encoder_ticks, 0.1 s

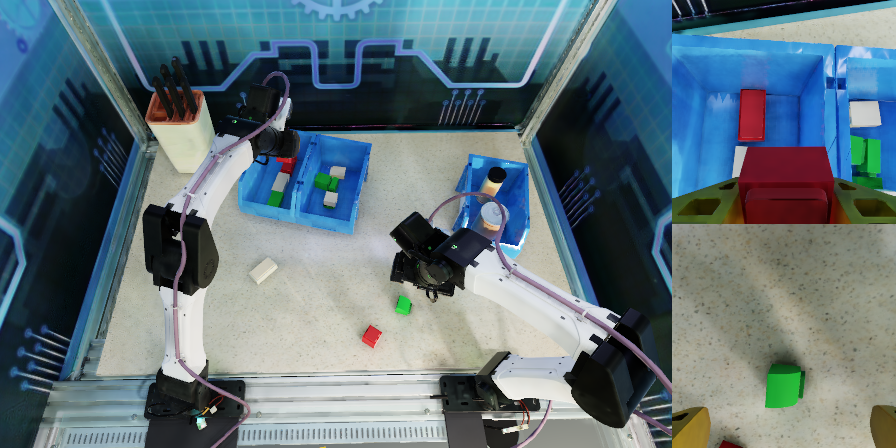R joints 40 75 57 -59 11 54, 216 -164 130, 29 0 -96, -24 -97 -8, 74. L joints -18 123 117 -43 1 -8, 541 129 189, 60 -21 -77, -21 -97 9, 31. Camera -118 22 918, 51 -2 -86, -2 -100 1
2508,2900,2700,1377,2173,2659,74,1848,3452,3375,1558,2060,1954,31

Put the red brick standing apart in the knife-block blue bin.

2583,2915,2679,1357,2207,2777,74,1864,3483,3364,1690,2044,2012,0
